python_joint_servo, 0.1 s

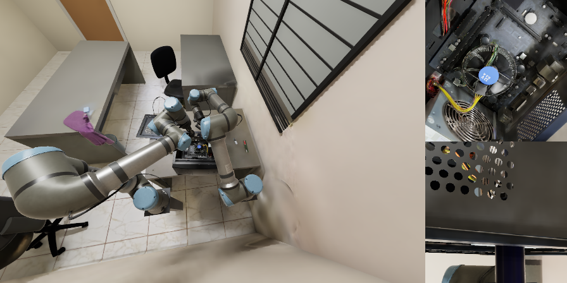R joints 104 -34 50 -35 -95 -4, 469 -76 215, -88 -32 -35, 36 -93 -3, 20. L joints 41 -100 117 -120 -93 -171, 394 48 335, 11 -18 -98, 85 53 0, 12. Camera -110 5 1075, 48 -12 -87, -13 -99 6
right.servo_j([1.822, -0.598, 0.867, -0.606, -1.653, -0.070])
right.gripper.move(0.020)
left.servo_j([0.724, -1.752, 2.034, -2.088, -1.623, -2.983])
left.gripper.move(0.012)

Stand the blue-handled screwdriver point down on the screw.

right.servo_j([1.822, -0.595, 0.870, -0.611, -1.653, -0.070])
right.gripper.move(0.000)
